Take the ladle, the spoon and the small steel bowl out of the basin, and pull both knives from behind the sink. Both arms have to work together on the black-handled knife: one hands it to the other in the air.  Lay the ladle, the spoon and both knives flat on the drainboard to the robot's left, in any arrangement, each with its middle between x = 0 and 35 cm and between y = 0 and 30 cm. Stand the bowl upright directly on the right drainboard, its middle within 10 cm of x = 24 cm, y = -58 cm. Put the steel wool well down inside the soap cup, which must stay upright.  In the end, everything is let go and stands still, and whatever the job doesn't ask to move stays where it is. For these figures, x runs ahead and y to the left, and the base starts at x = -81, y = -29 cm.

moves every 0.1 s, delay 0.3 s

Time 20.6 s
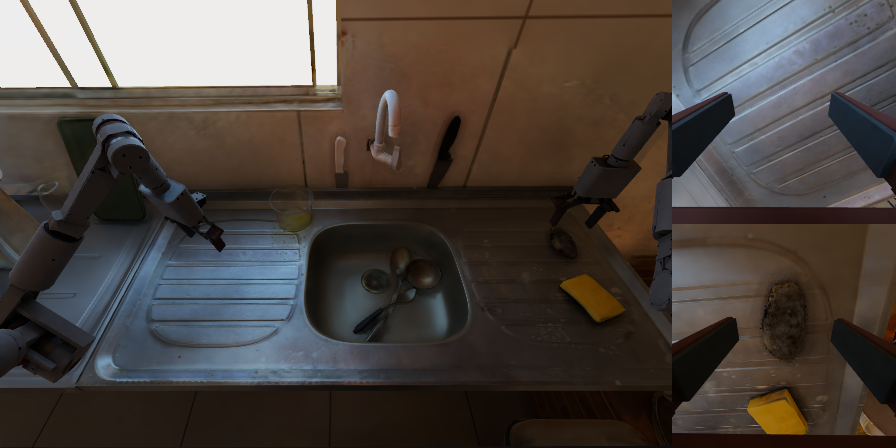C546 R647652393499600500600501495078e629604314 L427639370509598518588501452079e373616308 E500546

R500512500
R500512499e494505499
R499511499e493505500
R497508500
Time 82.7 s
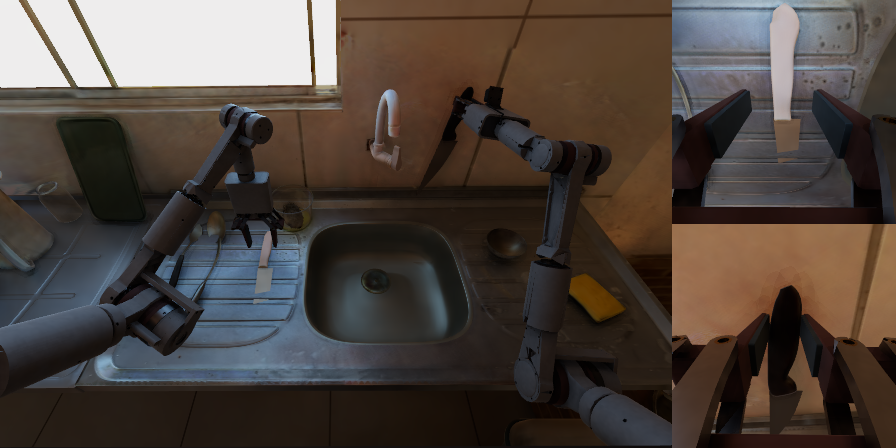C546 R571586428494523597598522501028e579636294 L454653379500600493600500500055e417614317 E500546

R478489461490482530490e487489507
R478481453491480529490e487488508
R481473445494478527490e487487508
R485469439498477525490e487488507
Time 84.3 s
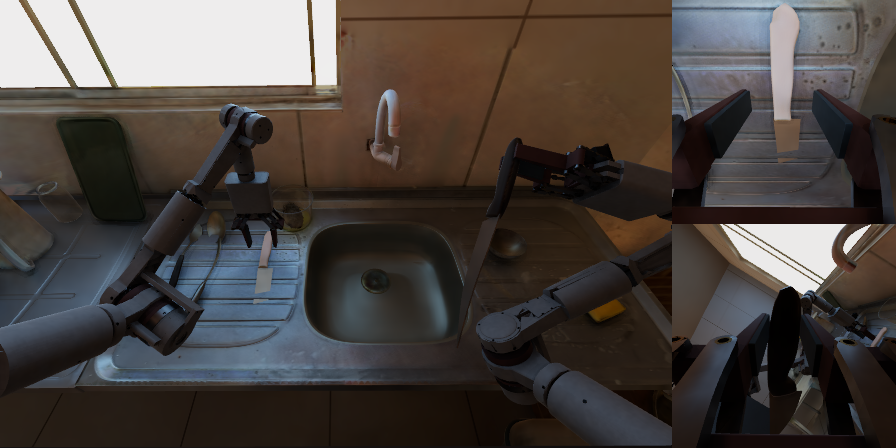C546 R560565343405481524496586551028e563621303 L454653379500600493600500500055e417614317 E500546

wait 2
L506499500501501498500e500500500
L522496501502505493500e502499500
L543490503503509487500e504497501
L562483501504511482500e506496502
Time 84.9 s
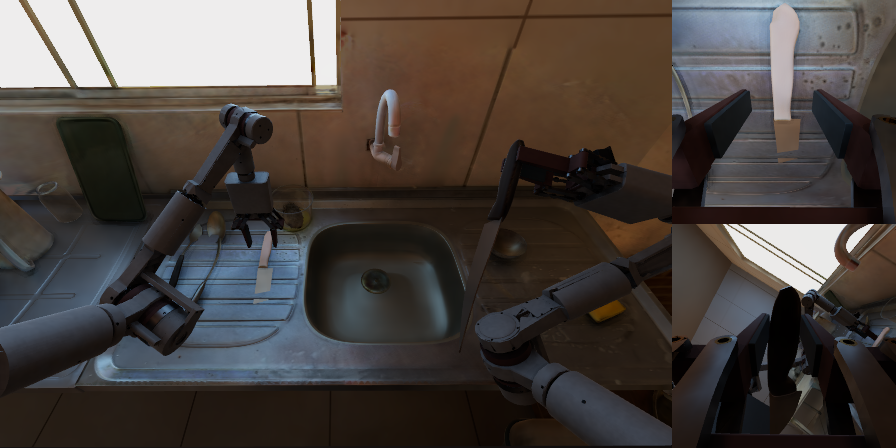C546 R560565343405480524495586551028e562621303 L454653379500600493600500500055e417614317 E500546

L577472497506514477500e507496501
L588460490506516473500e507496501
L595447481506517470500e508495502
L593435470505517468500e509496501
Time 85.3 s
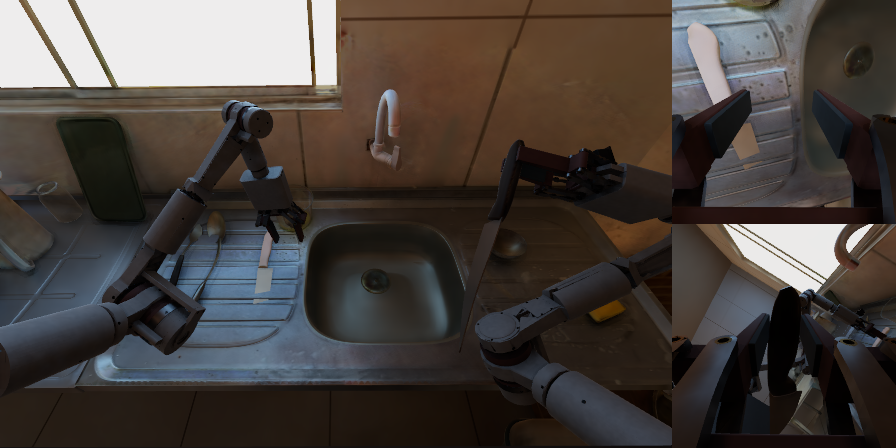C546 R560565343405480524495586551028e562621303 L475648379523597497596477485056e418613318 E500546

L588424461504517467500e509496501
L578417454503516468500e509495501
L563416451502514470500e508495501
L550417450501513472500e507496501
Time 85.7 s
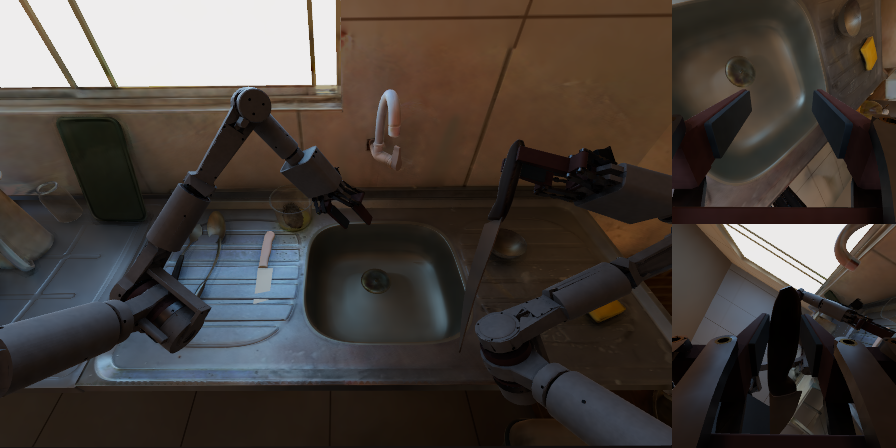C546 R560565343405480524495586551028e562621303 L517622369564577492568439460056e422612318 E500546

L536425452499512476500e507495501
L524437459498510481500e506496501
L514454470499507487500e505497501
L506473483499503492500e502499500
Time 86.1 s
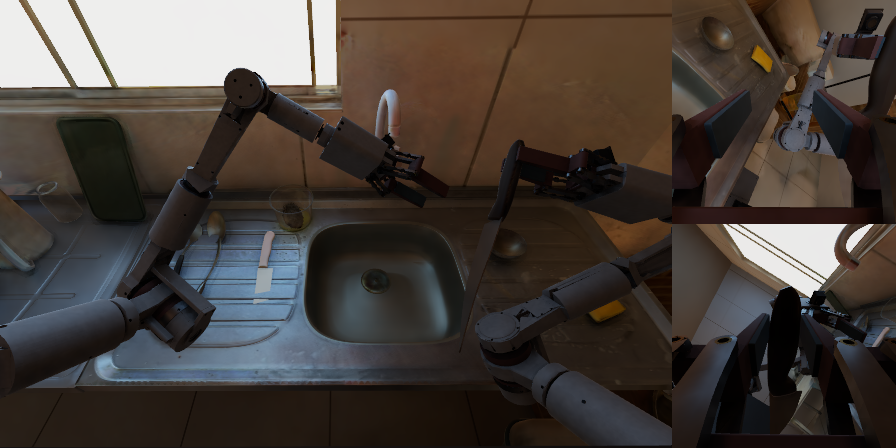C546 R560565343405480524495586551028e562621303 L545582345589537475520417448056e425610319 E500546

L502490494500501497500e500500500
hold
hold
hold
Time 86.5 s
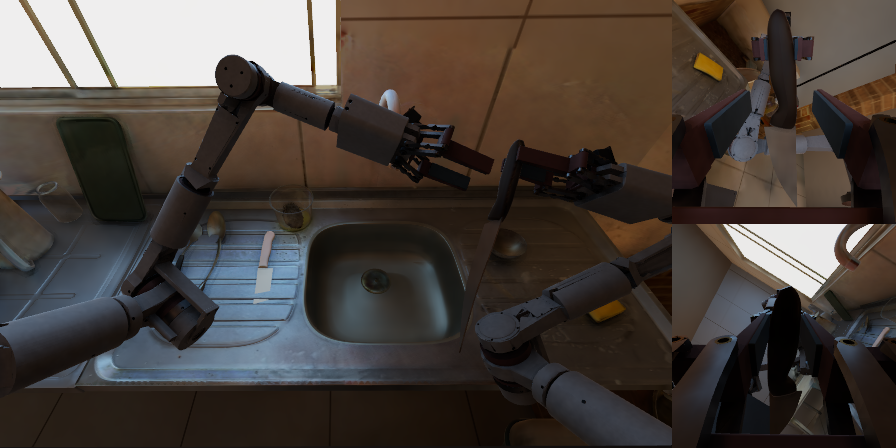C546 R560565343405480524495586551028e562621303 L548568336592525469505415448056e427609319 E500546

hold
L504501499
L508501498
L507500498e486492508
L506501498e480489511
L505504499
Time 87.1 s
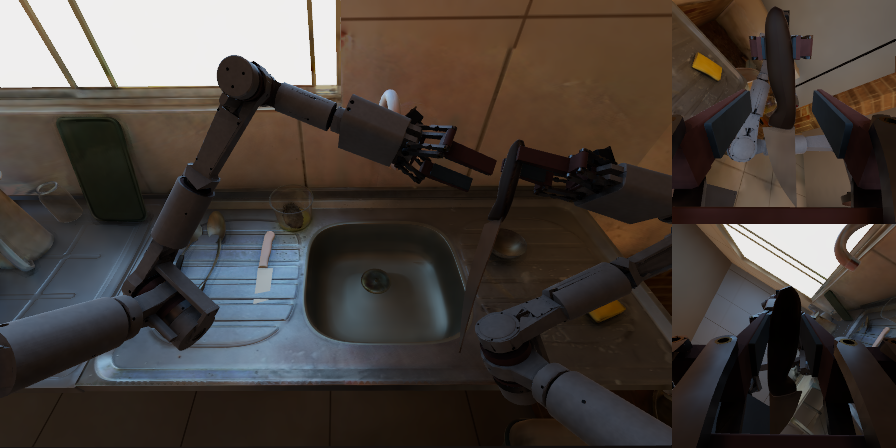C546 R560565343405480524495586551028e562621303 L549568336592525468505415448056e427608319 E500546

L505503499
L504501499e489493506
L504501499e486491508
L503502499
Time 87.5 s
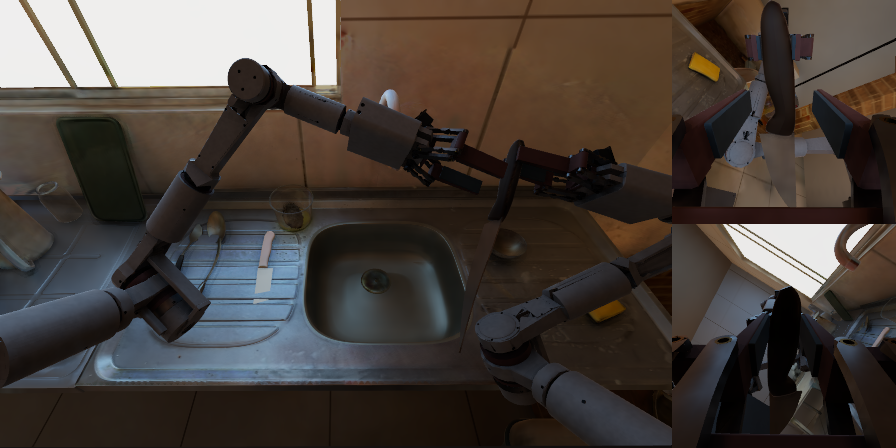C546 R560565343405480524495586551028e562621303 L552569335592525468505415448056e423605322 E500546

L504501499
L504501499
L503501498e489492506
L502500499e486489507
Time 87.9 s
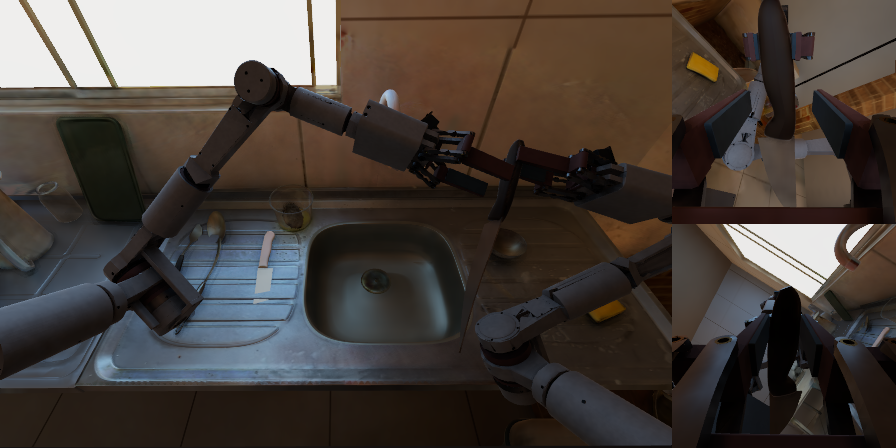C546 R560565343405480524495586551028e562621303 L554569334592525468505415448056e420603324 E500546

L501502500
L502500500
L502501499
L502501499e492493504
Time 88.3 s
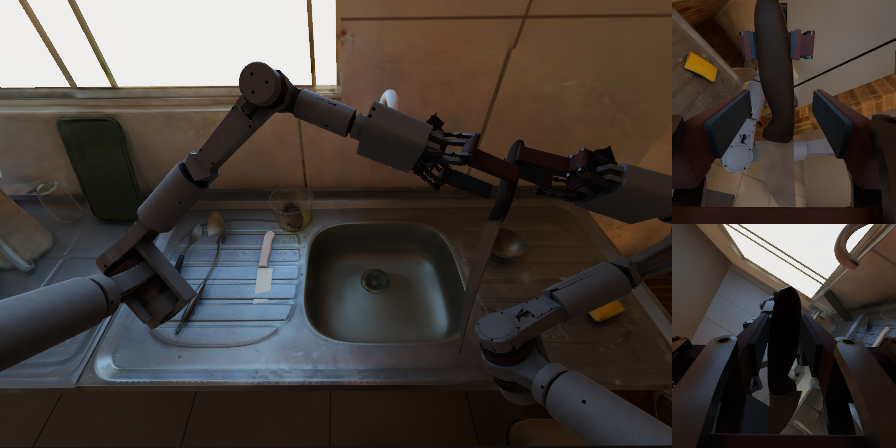C546 R560565343405480524495586551028e562621303 L556569333592525468505415448056e418601325 E500546

L502500499e491491505
L502502500
L502501500
L502500499
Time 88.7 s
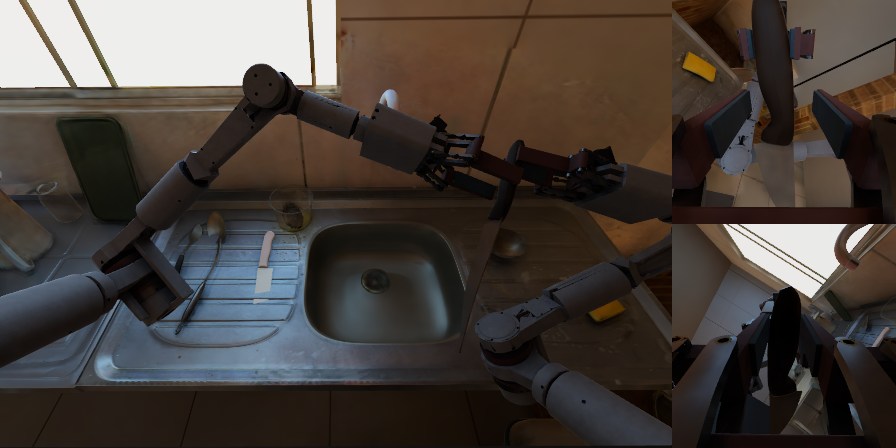C546 R560565343405480524495586551028e562621303 L557569333592524468504415448056e417599326 E500546

L502500499
L502500499e494494503
L502500499e494493504
L502501500
L502501500
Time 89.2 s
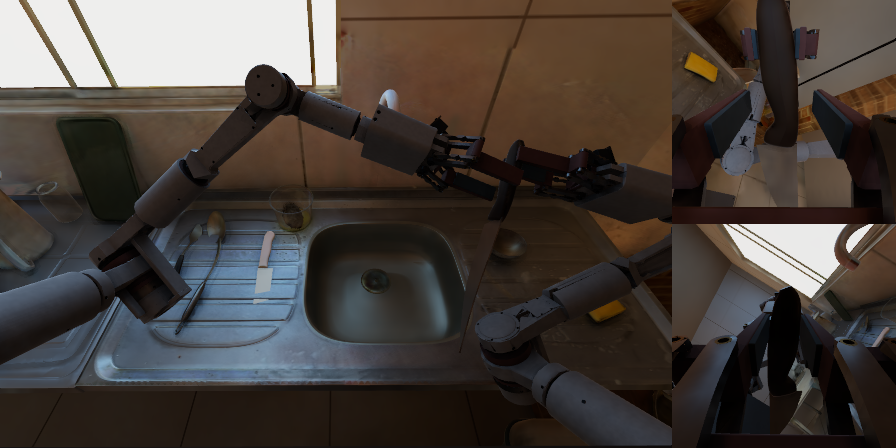C546 R560565343405480524495586551028e562621303 L558570332592524468504415448056e416598327 E500546

L501500500499500500460
L500500500499500500460
L500500500500500500460
L500500500500500500468
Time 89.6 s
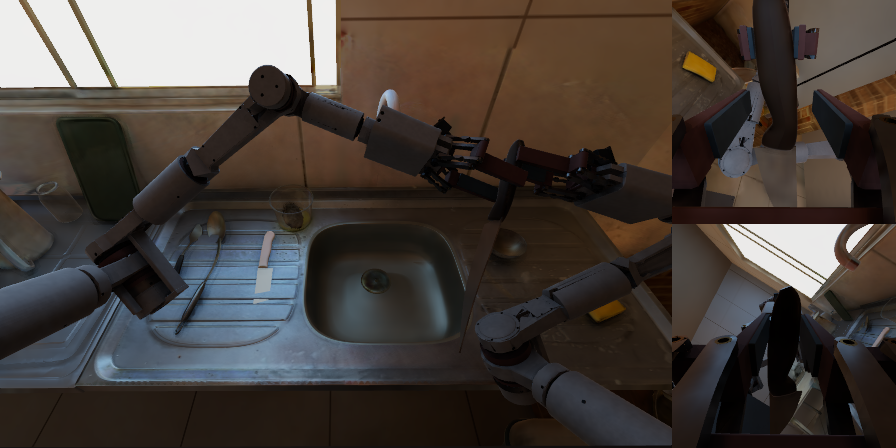C546 R560565343405480524495586551028e562621303 L558570333591525468505415448050e416597327 E500546

L500499500500500500468
L500499500500500500468
hold
hold
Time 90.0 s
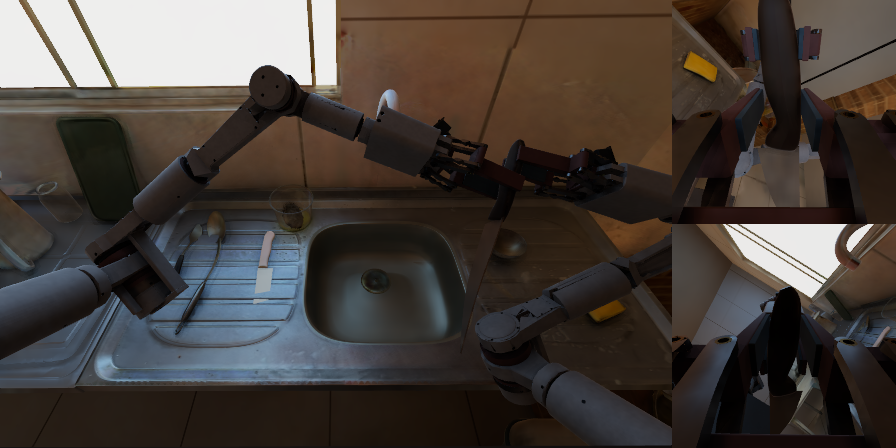C546 R560565342405480524495586551028e562621303 L558571333591525468505415448033e416597327 E500546

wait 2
R501500500500500500540
R502500500500500500540
R504500499500500500540
R506501498500500500526e514513494
R507497499500500500511e518513495
R507495499499500499505
R507491498
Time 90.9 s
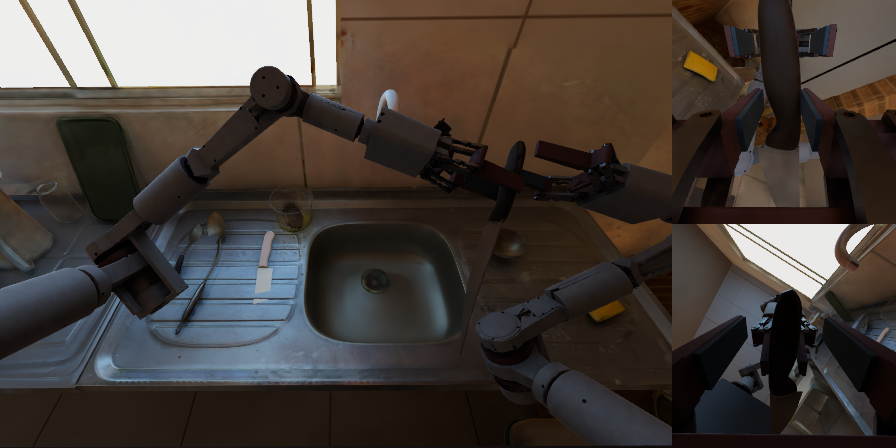C546 R561564342405479525495585552070e563621304 L558571333591525468505415448033e416597327 E500546

R507491498
R507491499e514504501
R507490499e516506500
R504497499
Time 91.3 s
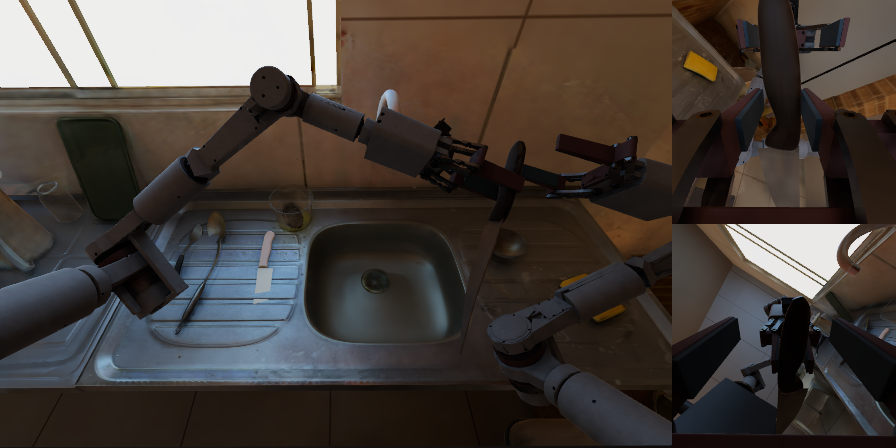C546 R564562341405480525495586551077e569624304 L558571333591525468505415448033e416597327 E500546

hold
hold
hold
L489501513502497503490e493495502
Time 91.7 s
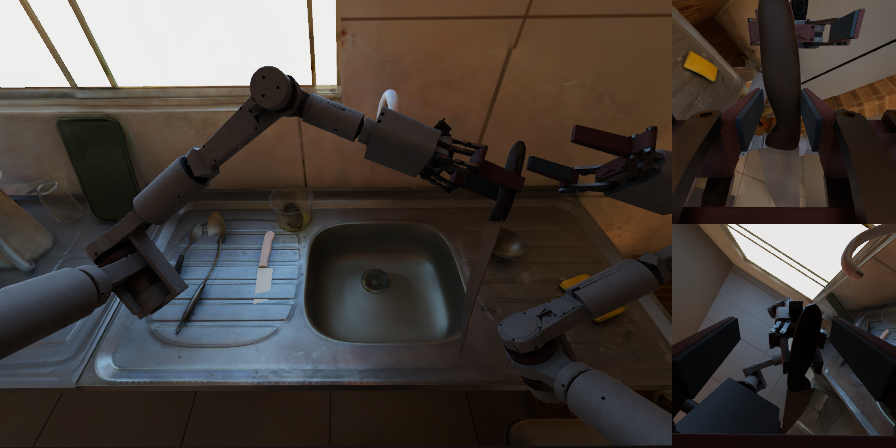C546 R566559341405480525496586552077e573624305 L558571333591525468505415448033e415596328 E500546

L459503546507490512490e474480509
L419497584511479522490e453462514
L384479608513468526490e439449513
L366459607513462523490e437445507
L375448583511464516490e446452500
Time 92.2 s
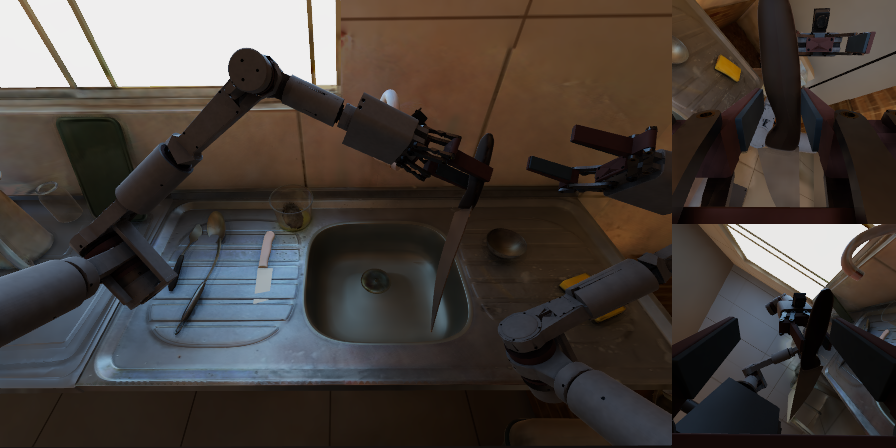C546 R566559341405480525496586552077e573624305 L541572352588544485530422444033e405588330 E500546

L416458548507476508490e466468497
L466480517503491502490e485487498
L494496502
hold
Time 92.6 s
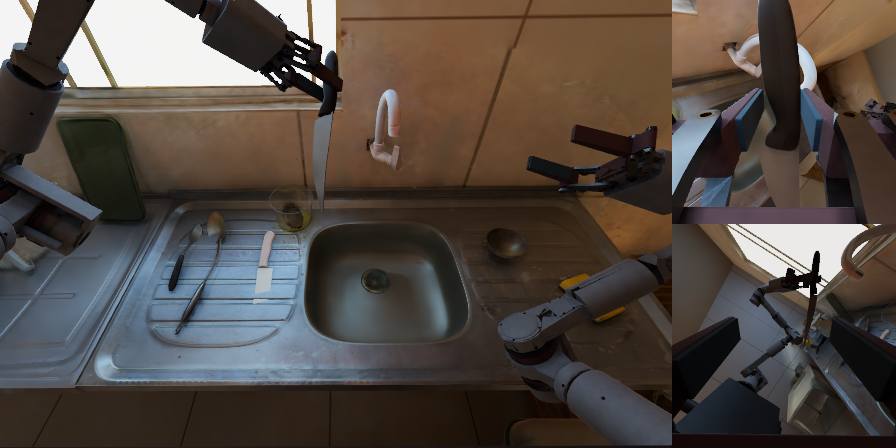C546 R566559341405480525496586552077e573624305 L494557386571563531570442459033e386572332 E500546

hold
hold
L490531511496497506490e500508499
L459611529486490520490e498528496
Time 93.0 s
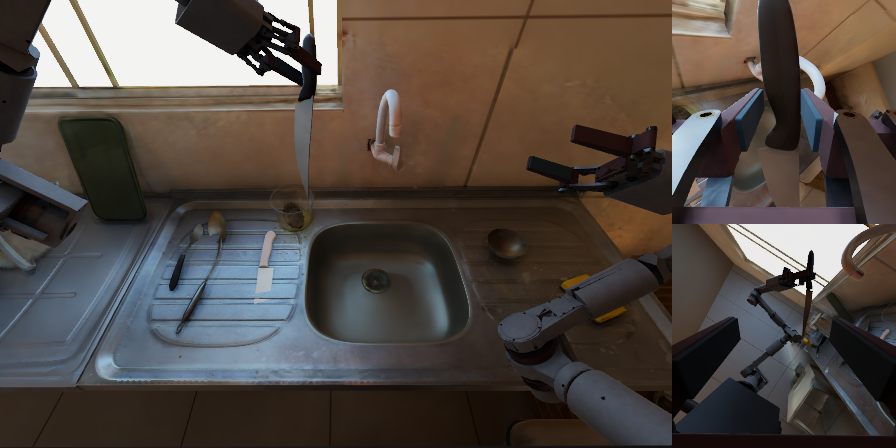C546 R566559341405480525496586552077e573624305 L490554389568564535573444461033e383570332 E500546

L420691528475484535490e495550490
L445627510482490523490e497533493
L433626488481492526490e498535490
L447590491487494520490e499524493
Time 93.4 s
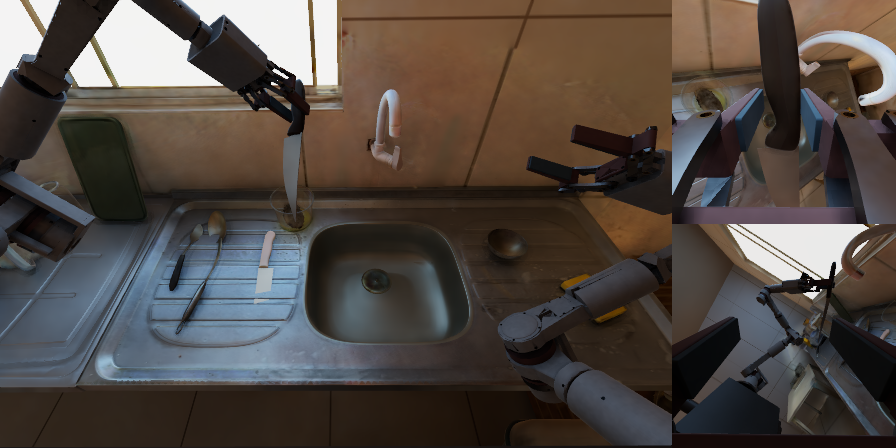C546 R566559341405480525496586552077e573624305 L477586396550581531587456476033e382576331 E500546

L440595475484494521490e498529490
L437585473485495523490e498526490
L469545482491498511490e499514494
L495505497
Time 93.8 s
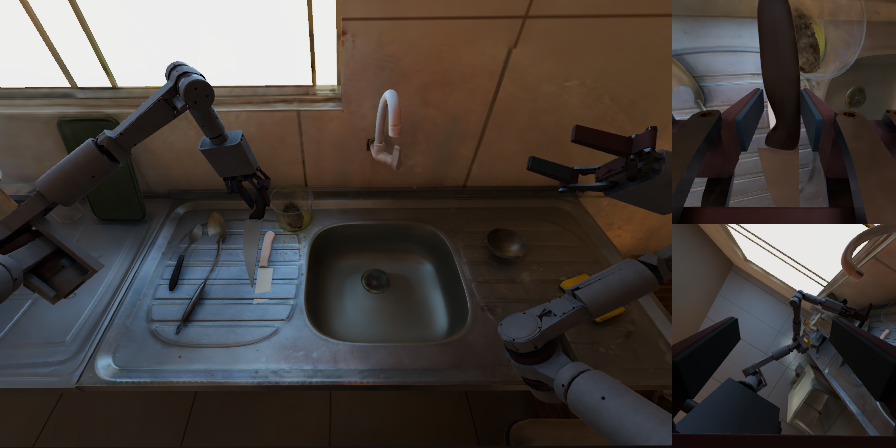C546 R566559341405480525496586552077e573624305 L447640393510599510599490497033e381591326 E500546

hold
hold
hold
L501505501
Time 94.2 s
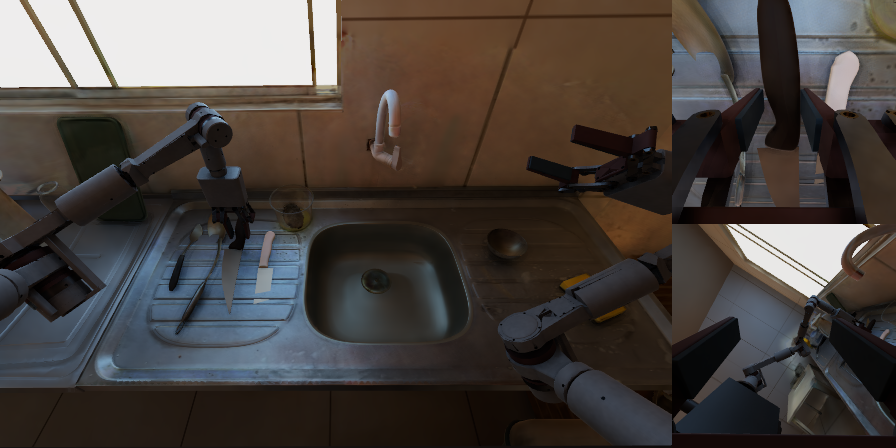C546 R566559341405480525496586552077e573624305 L438653388499600501600501500033e381596325 E500546

L502511502
L502513501
L501513500
L500513499e502513495
L500513499e503514494
L501510499
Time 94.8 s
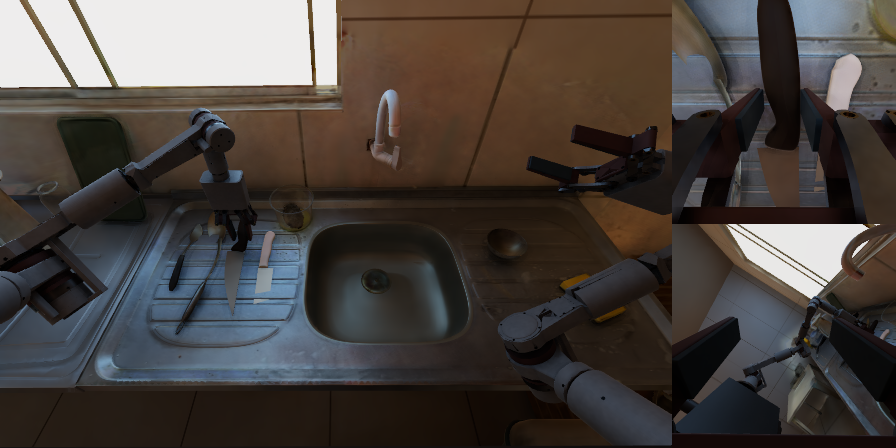C546 R566559341405480525496586552077e573624305 L438657389499600502600501500033e381598324 E500546

L500506499
L500503499501500499518
L500501500501500499518
L500500500500500500515
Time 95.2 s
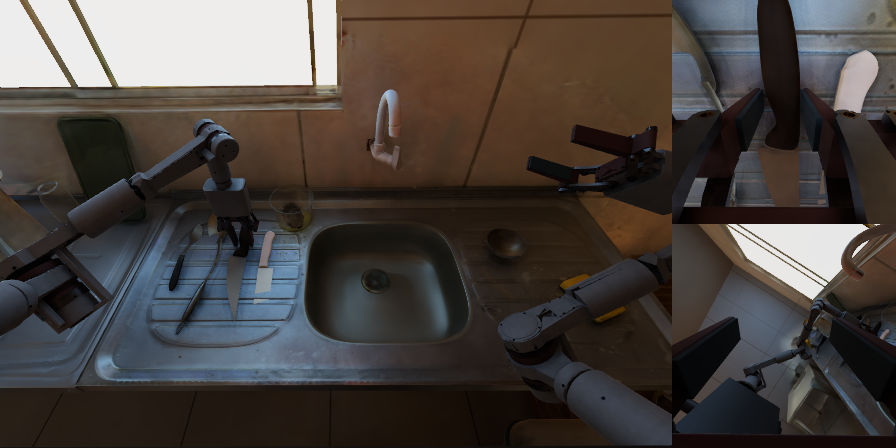C546 R566559341405480525496586552077e573624305 L438662388499600502600501500033e382601323 E500546

hold
hold
hold
hold
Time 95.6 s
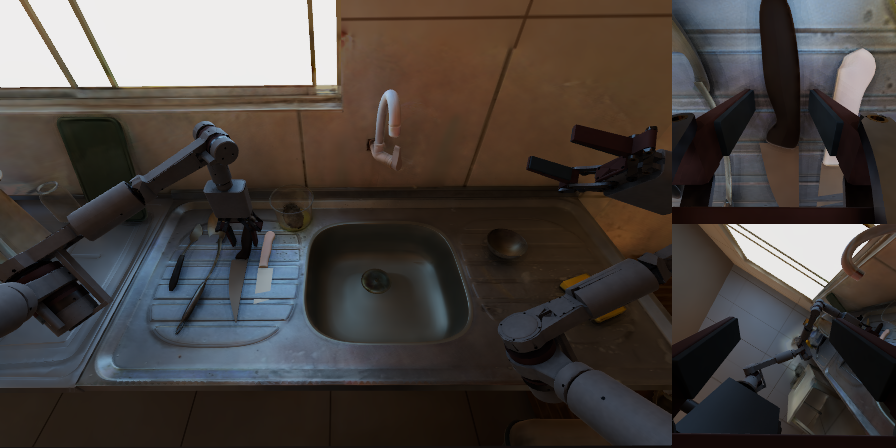C546 R566559341405480525496586552077e573624305 L439662388500600502600500499049e382602322 E500546

L500494500
L500488500
L500486501
L500486500
L500486500
L500486501
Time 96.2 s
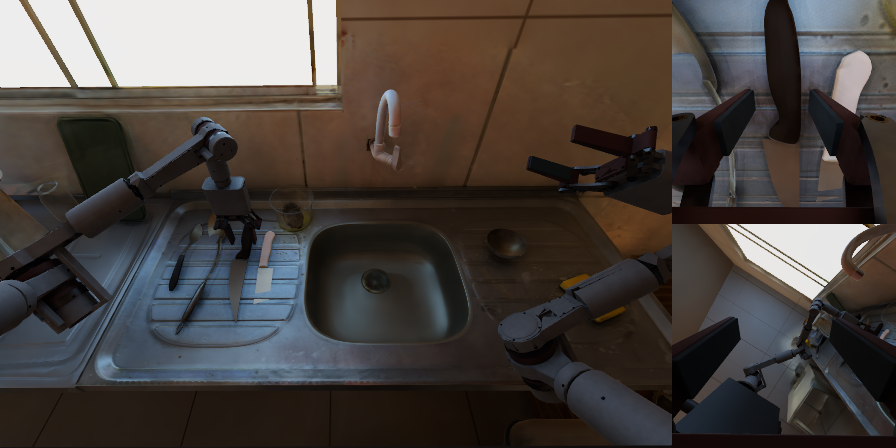C546 R566559341405480525496586552077e573624305 L438659388500600502600500499049e382600323 E500546

L500486501
L500486500
L501486500
L501486501
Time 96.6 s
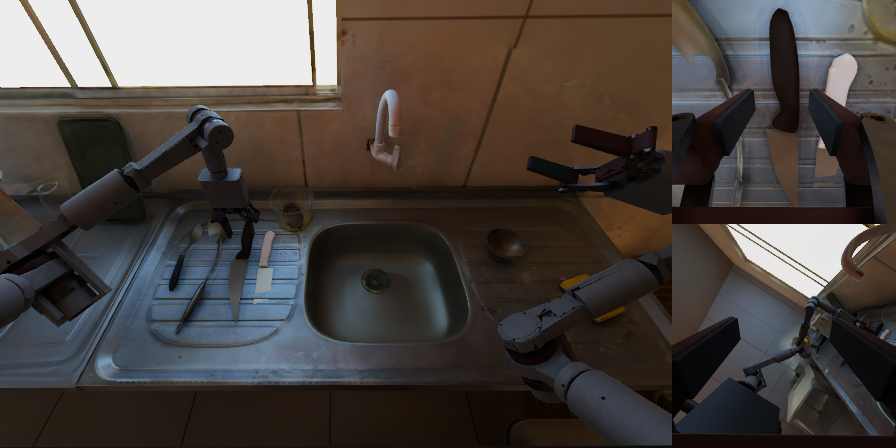C546 R566559341405480525496586552077e573624305 L438654388500600502600500499049e382598324 E500546

L500486501
L500486500
L500491500
L500497501e504502500
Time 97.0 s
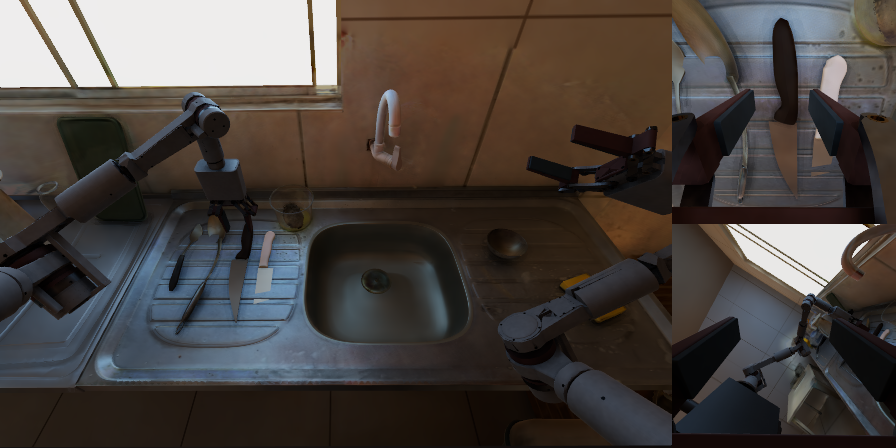C546 R566559341405480525496586552077e573624305 L438648388499600502600501500049e382595325 E500546

Le504503500
hold
hold
hold
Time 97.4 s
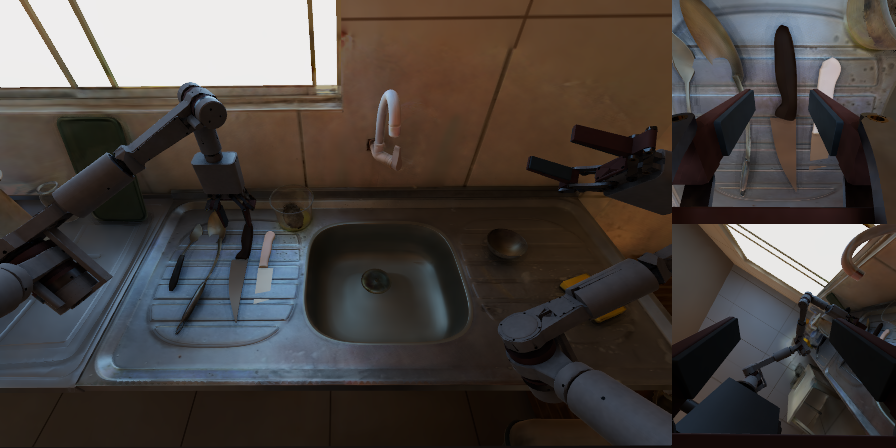C546 R566559341405480525496586552077e573624305 L438644389500600503600500500049e383594326 E500546

hold
hold
hold
hold
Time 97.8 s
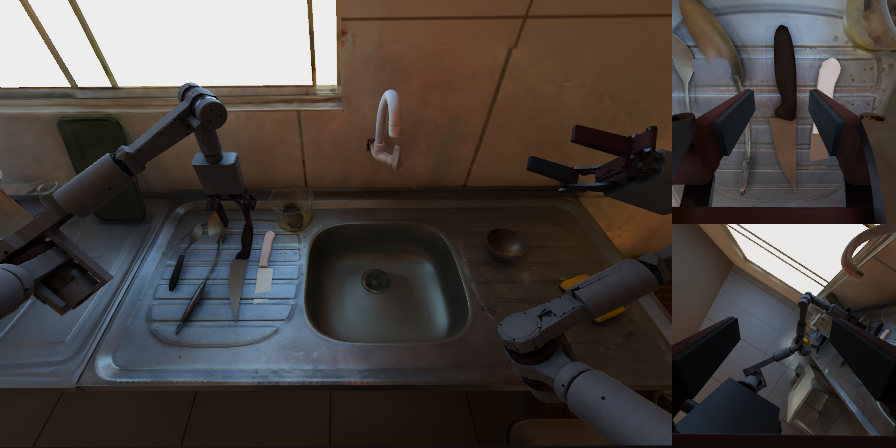C546 R566559341405480525496586552077e573624305 L438644389500600503600500500049e383594326 E500546

hold
hold
hold
hold
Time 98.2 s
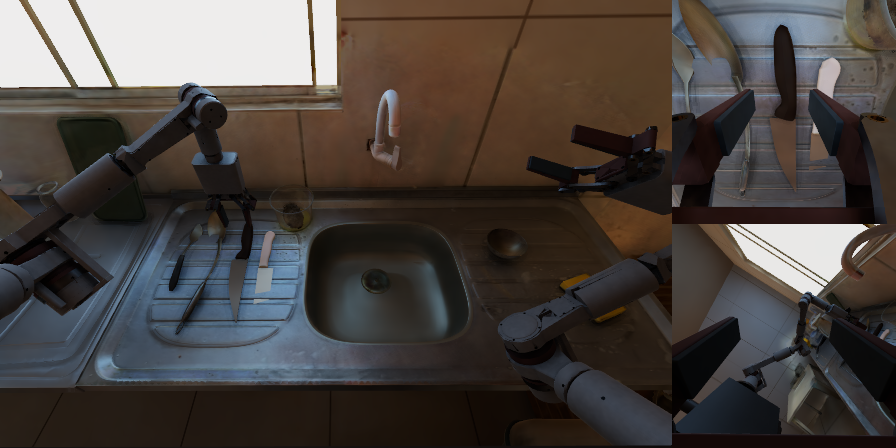C546 R566559341405480525496586552077e573624305 L438644389500600503600500500049e383594326 E500546

hold
hold
hold
hold
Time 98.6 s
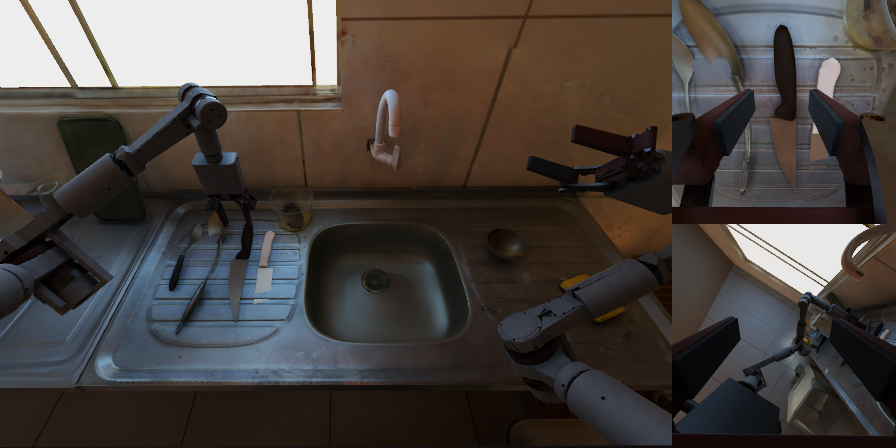C546 R566559341405480525496586552077e573624305 L438644389500600503600500500049e383594326 E500546

done
